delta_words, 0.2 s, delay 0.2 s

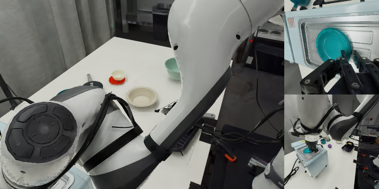R -258 465 241, -44 86 26, 74 51 -44, 19. Camera 682, 0 62 78, 100 0 0

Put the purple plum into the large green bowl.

R right 34 up 69 away 27 tipnear 3 cw 11 tipright 4 open 44
